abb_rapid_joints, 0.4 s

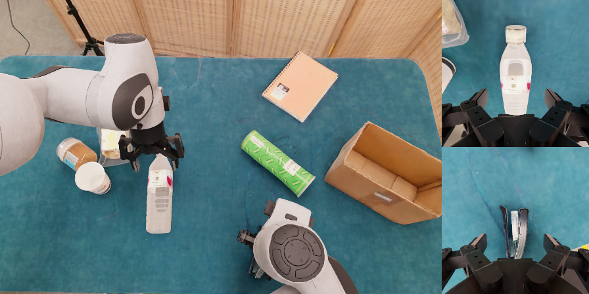R joints 18 -11 2 -174 -14 168 5, 295 -140 85, 9 -3 -100, -30 -95 0, 85. L joints 4 21 -15 -121 -2 119 -61, 458 144 99, -41 -6 -91, 13 -99 0, 85. Camera 232 -39 823, 38 4 -93, 10 -100 0
T_ROB_R: MoveAbsJ [17.6,-10.7,1.5,-174.3,-14.2,167.6,5.2], vmax, fine, tool0;
T_ROB_R: g_MoveTo 84.9;
T_ROB_L: MoveAbsJ [4.1,21.3,-14.5,-121.4,-2.4,118.6,-61.0], vmax, fine, tool0;
T_ROB_L: g_MoveTo 84.9;

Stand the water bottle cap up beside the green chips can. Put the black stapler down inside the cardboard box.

T_ROB_R: MoveAbsJ [17.1,-9.7,1.5,-174.2,-14.7,168.1,5.6], vmax, fine, tool0;
T_ROB_L: MoveAbsJ [4.0,21.9,-14.4,-120.7,-2.5,118.1,-61.1], vmax, fine, tool0;
